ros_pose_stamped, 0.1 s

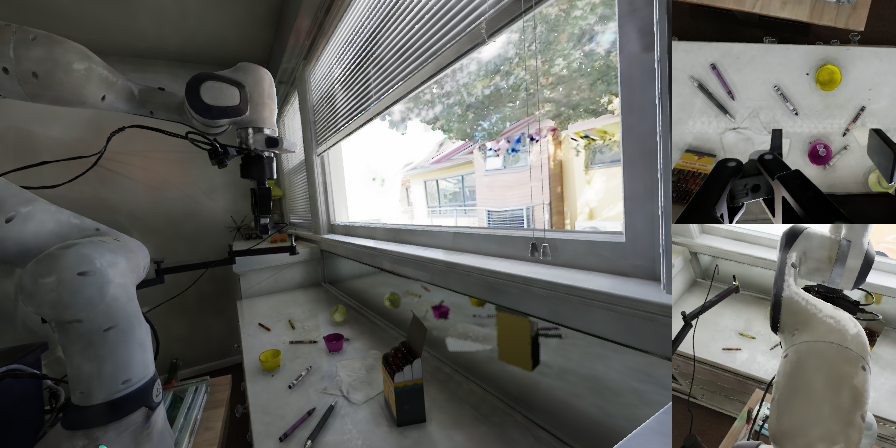R 259 115 380, -6 8 -100, -15 98 8, 65. Camera 267 -531 415, 25 97 -6, 96 -26 -9
pose: {position: {x: 0.2585, y: 0.1151, z: 0.3804}, orientation: {x: 0.078, y: -0.996, z: -0.040, w: 0.028}}
gripper: {position: 0.0649}

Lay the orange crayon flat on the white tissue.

pose: {position: {x: 0.2810, y: 0.1587, z: 0.3107}, orientation: {x: 0.013, y: -0.998, z: -0.035, w: 0.042}}
gripper: {position: 0.0320}
